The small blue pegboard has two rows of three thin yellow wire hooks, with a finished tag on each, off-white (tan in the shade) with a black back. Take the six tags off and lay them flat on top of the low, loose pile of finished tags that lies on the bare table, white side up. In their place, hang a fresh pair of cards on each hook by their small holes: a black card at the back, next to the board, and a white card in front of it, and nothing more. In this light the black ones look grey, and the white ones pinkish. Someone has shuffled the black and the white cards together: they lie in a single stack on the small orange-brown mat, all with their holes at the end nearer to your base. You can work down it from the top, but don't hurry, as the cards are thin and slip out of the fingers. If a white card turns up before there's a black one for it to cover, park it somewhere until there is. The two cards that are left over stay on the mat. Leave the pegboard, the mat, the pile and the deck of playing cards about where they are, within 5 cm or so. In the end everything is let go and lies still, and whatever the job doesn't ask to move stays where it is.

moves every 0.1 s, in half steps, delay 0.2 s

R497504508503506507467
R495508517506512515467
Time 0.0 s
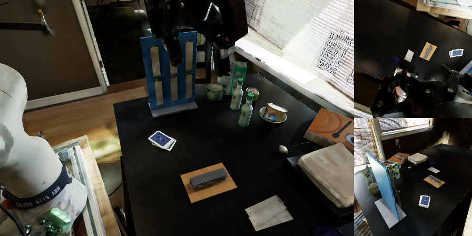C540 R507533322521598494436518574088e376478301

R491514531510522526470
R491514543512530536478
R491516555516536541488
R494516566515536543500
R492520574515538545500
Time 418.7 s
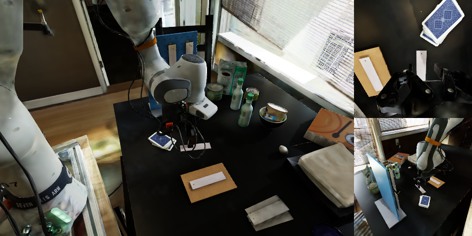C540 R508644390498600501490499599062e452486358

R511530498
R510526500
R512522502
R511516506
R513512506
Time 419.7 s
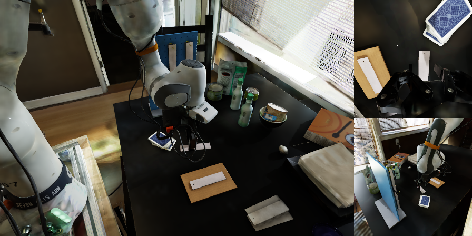C540 R509648389499600499490500599062e454488360

hold
hold
R500496498
R498496498
R498496498
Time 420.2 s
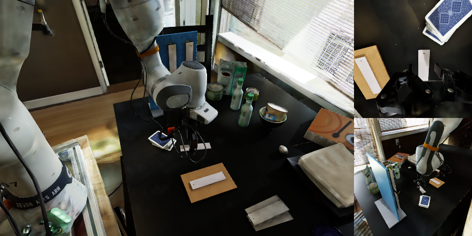C540 R510650390499600499490501599062e455490362

R498496498
R498496500
R498496500
R498496500
R498496500
R498496500
R498496500
R498496500
R496496499
R496498499
R496498497
R496500497
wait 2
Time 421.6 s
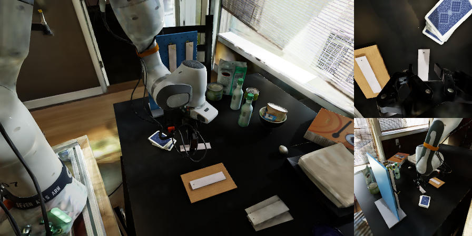C540 R510649390499600498490501599062e454489362

R500508500e506506501
R503526507502498498500e519520509
R504536511e524526512
R504534511e524526512
R509532509
R513524510
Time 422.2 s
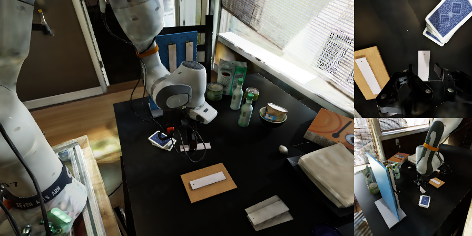C540 R509650390498600498489502599062e455490362

R515520510
R517518511
R517518511
R513516508
R509514506
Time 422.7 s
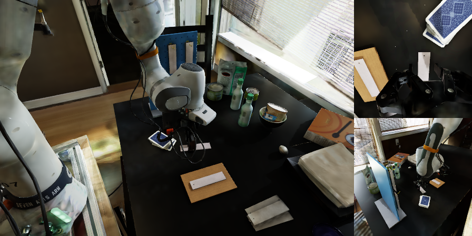C540 R509652390499600498489502599062e456491363

R506508503
hold
hold
R498496500
R498496500
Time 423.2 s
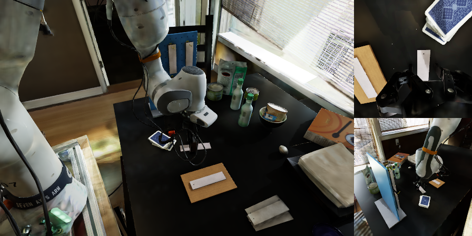C540 R510654391500600499490501599062e458493363

R498496500
R498496500
R498496500
R498496500
R498496500
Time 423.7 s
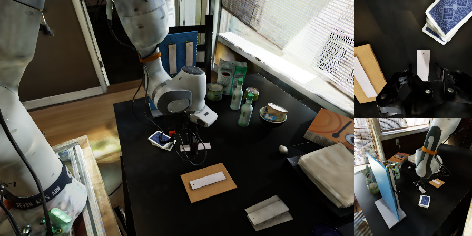C540 R510654391500600499489501599062e458493363

R498496500
R498496500
R498496500
R498496500
R496496499
R496498497
R496498497
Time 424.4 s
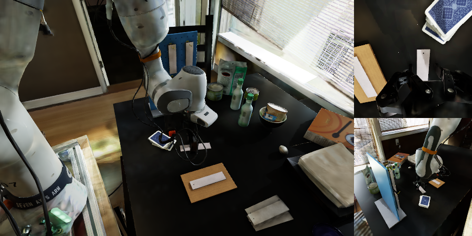C540 R510654391500600500489500599062e458493363

R494500497
R494500497
R496500497
hold
hold
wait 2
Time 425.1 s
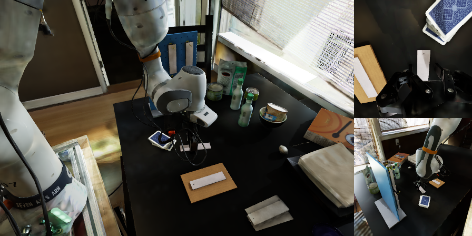C540 R510654391500600499489501599062e458493363

R500500500500500500477
R500500500500500500477
R500500500500500500480
R500500500500500500488
hold
hold
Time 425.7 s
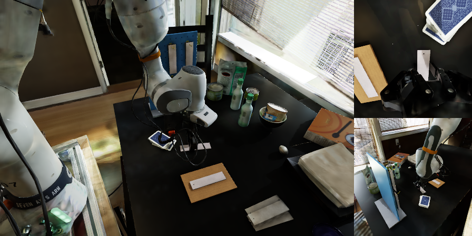C540 R510654391500600499489501599040e458493363

hold
R500500500500500500488
R500500500500500500488
R500500500500500500490
hold
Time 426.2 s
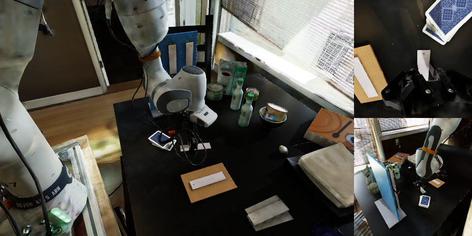C540 R510654391500600500489500599033e458493363

hold
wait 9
R500496500500500500470
R500490500
R500478500
R500464500
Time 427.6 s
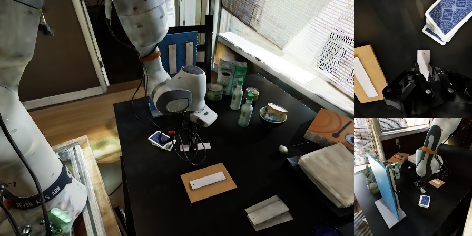C540 R510654391500600500489500599030e457492363

R501452504505506507490
R503444509510510514490
R506440515517518523490
R509440522521524532490
R515442531525526534490
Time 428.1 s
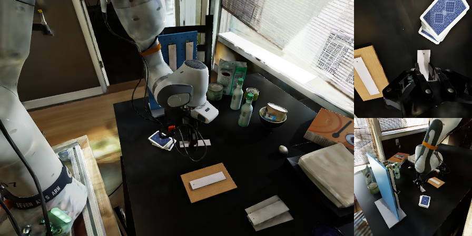C540 R509648392496600502492498600030e456489360

R518446539525526536490
R519454548527528537490
R516460555527528537490
R517464559527528537490
R517468559525528536490
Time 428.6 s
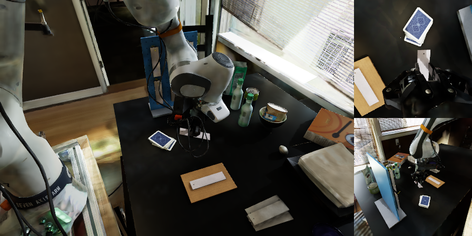C540 R510637398475595519511483598030e458486350

R521476562524530538490
R522482564524530538490
R524486565524530540490
R524488565522532540490
R524488567522532542490
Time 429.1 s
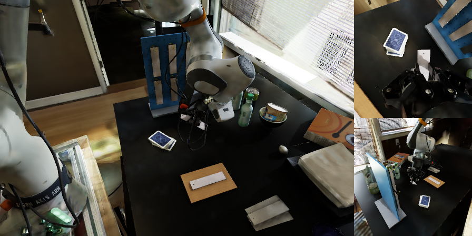C540 R509629409460582541533472590030e463487346

R524490567520532542490
R524490567519532544490
R524490567519534544490
R524492567519534546490
R522492564519534546490
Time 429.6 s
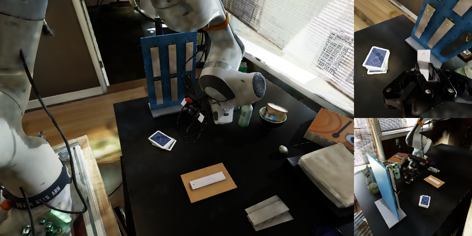C540 R510623422451562561555468577030e470493344

R523492562519532546490
R523494562519532546490
R523494560521532546490
R521496558521532548490
R520498554521530548490
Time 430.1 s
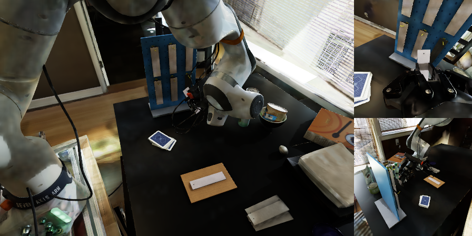C540 R511619435452539578575472560030e477501343

R519500548519528546490
R519504533512522536490
R518504527511520534490
R519502523511518532490
R517502521511516532490
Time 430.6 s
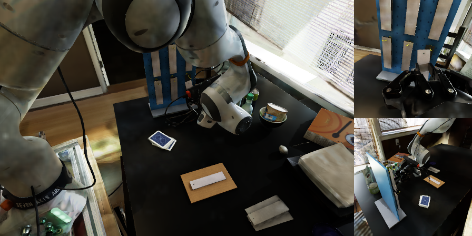C540 R512616445459517590589483543030e482508341

R516506517508514528490
R514508514506512525490
R514508514506510525490
R512506516506510525490
R512508514504510523490
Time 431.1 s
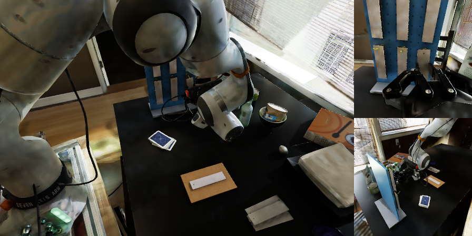C540 R512615449466506594593491534030e485512340

R513510508503506519490
R514510502502504514490
R515510496500502512490
R515510496498502512490
R513510496498502512490
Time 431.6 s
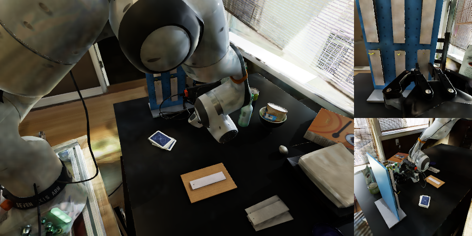C540 R512614452470500595595495530030e486514340

R513510496498502512490
R511510498498500510490
R507510497499500506490
R502506498
R498504500
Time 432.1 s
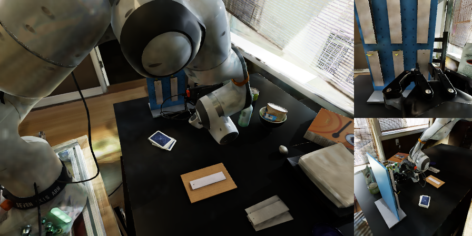C540 R514615451471499596596499529030e486515339

R496500499
R494500499
R494500497
R496500497
hold
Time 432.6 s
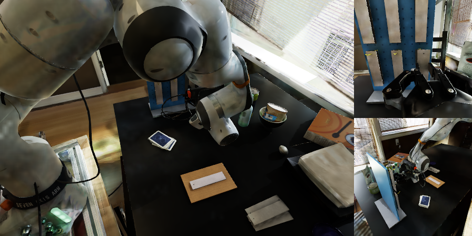C540 R514616451471499596596500529030e487517339

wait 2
R498498500
R499498504
R497498506
R497498508
R497500508
R499500508
R499502508
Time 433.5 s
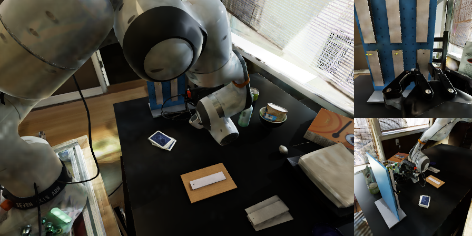C540 R513615451470499595595500530030e487517339

R498502510
R498504510
R498504510
R498506512
R498506512
R498508514
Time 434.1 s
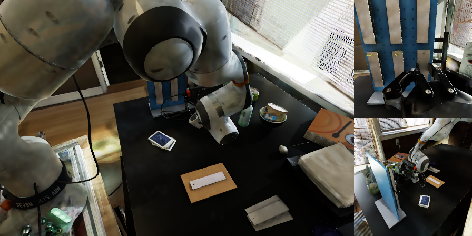C540 R513615452470498595595500530030e487517339

R498510514
R497512516
R499514518
R499514518
R499514518
R499514518
R499514518
R499512516
R500508512
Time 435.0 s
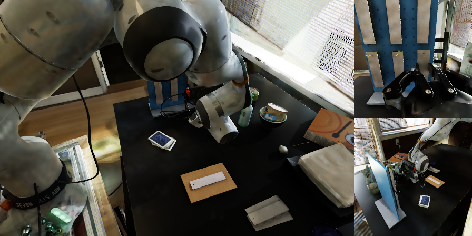C540 R512615453470499595595500530030e487517339

R504502503
R507500497
R507498493
R507498493
R505498493
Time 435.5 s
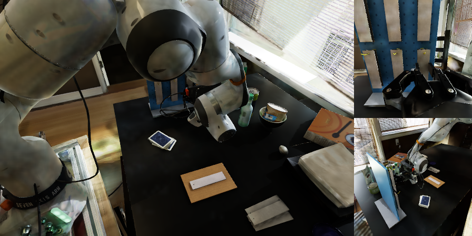C540 R512617456470500595595500530030e487518341

R503498492
R501498494
R499498496
R499498496
R500500500500502500490
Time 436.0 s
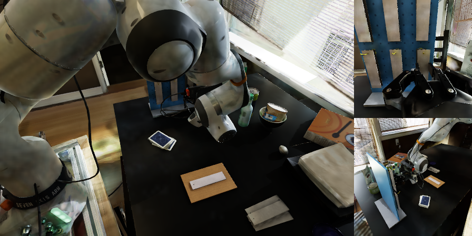C540 R513617455470500596596500530030e487518341

R501504504
R500504510
R497504518
R494502523
R491502531
R489500533
R487500532
R490502525
R493504519
R496504514
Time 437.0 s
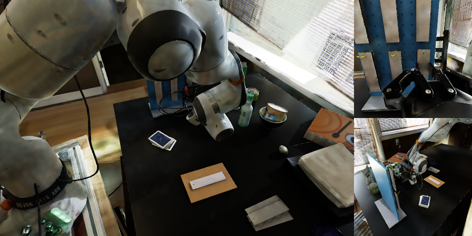C540 R511616458471499596596501529030e487518342

R496504514
R496504514500498498514
R496504514500498498511
R496504512500498498511
R496504510498498498506
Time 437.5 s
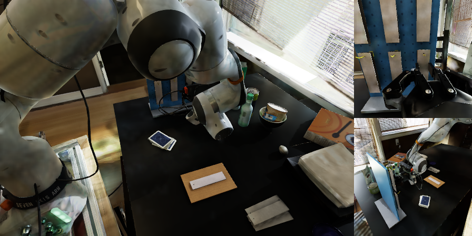C540 R511616459471499596596501529033e487518343

R497504506
hold
hold
hold
hold
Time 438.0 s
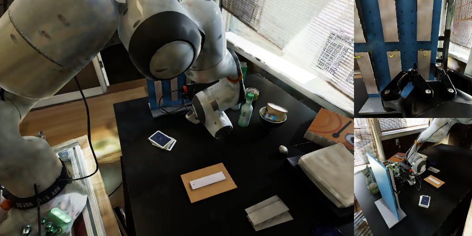C540 R511617460471500596596500529042e487519344

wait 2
R502500486500500500520
R506500477500500500520
R511500459500500500518
R513500441500498500509
R503474417502498500519
R490448399504498501518
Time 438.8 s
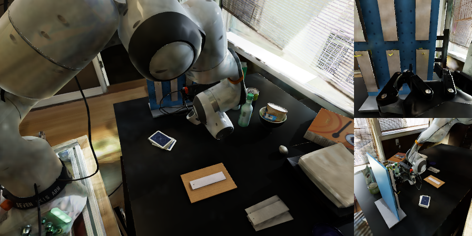C540 R512618458471501596596500529062e487518342

R473418386502498500515
R461396378500496500507
R453390385
R448392395
R453422426
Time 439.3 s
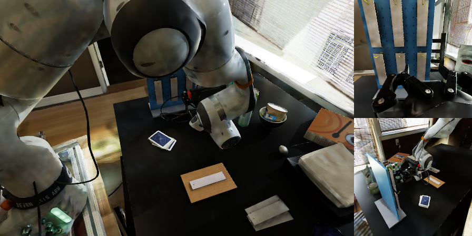C540 R514610443472498596596499528080e485511334

R459450451
R466470472
R471482481
R478484484
R486486488
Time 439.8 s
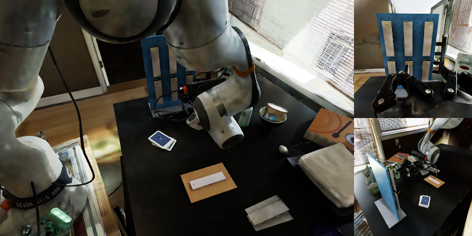C540 R510600434471500596596498529080e479499329

R493488491
R499492496
R500496498
hold
hold
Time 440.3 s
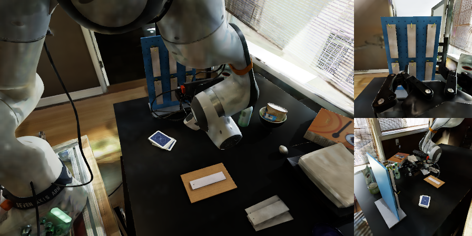C540 R508598432470500595595500530080e477497329

hold
hold
hold
hold
hold
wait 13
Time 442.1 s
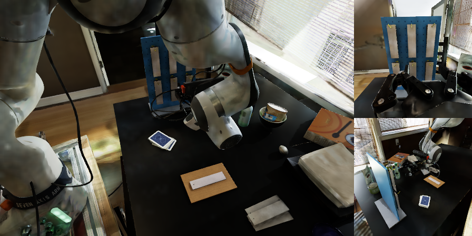C540 R508598432470500595595500530080e477497329

hold
hold
hold
hold
hold
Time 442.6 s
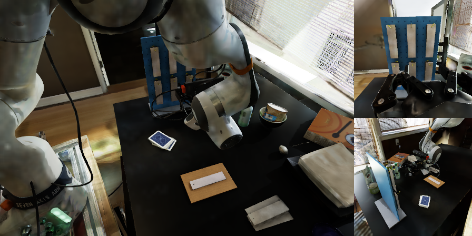C540 R508598432470500595595500530080e477497329

hold
hold
hold
hold
hold
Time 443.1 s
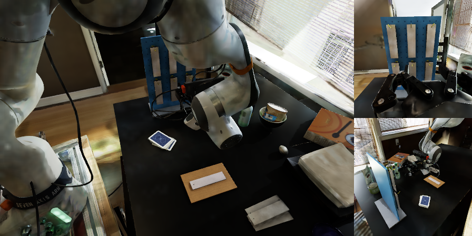C540 R508598432470500595595500530080e477497329

done
